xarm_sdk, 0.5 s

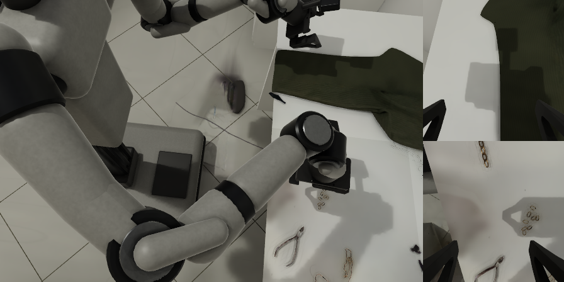R 537 -127 86, 0 1 -100, 100 -9 0, 70. L 552 282 109, 77 14 -63, -1 -97 -23, 90. Base. Camera 335 -312 739, -4 36 -93, 99 12 0
right.set_servo_cartesian([536.9, -126.8, 86.0, 179.8, -0.4, 85.0])
right.set_gripper_position(662)
left.set_servo_cartesian([552.2, 282.0, 108.9, -159.9, -48.2, -16.0])
left.set_gripper_position(845)
base.move(0.0, 0.0, 0.0)

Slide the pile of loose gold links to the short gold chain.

right.set_servo_cartesian([537.1, -126.6, 86.2, 179.8, -0.4, 85.0])
right.set_gripper_position(659)
left.set_servo_cartesian([552.3, 282.2, 108.9, -159.8, -48.2, -16.0])
left.set_gripper_position(844)
base.move(24.9, 1.9, 0.5)
